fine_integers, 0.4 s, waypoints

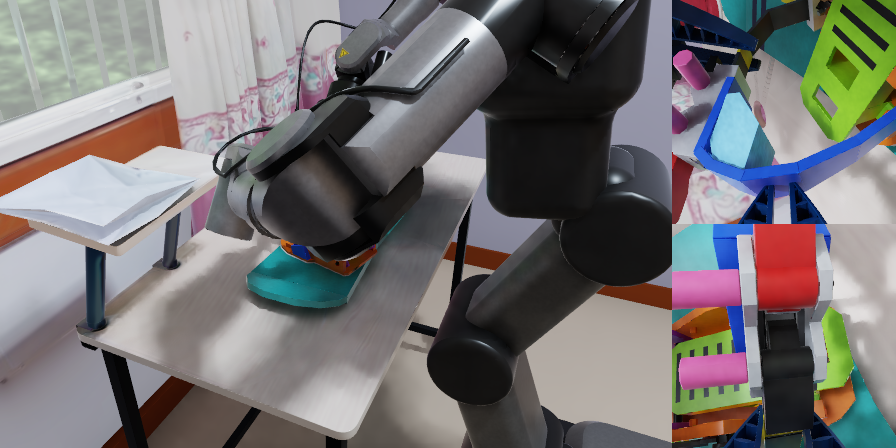R 363 -84 101, -1 66 -75, 89 -34 -31, 19. L 395 29 128, 22 -84 -50, -12 49 -86, 8. Camera -64 816 601, 35 -79 -50, -91 -41 0
36285,-8427,10104,-21180,-12913,-4769,1927,39518,2922,12833,-3280,25900,-14887,784

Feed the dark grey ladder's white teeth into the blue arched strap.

36619,-7911,10571,-21160,-12952,-4769,1274,39499,2895,12826,-3280,25901,-14887,712
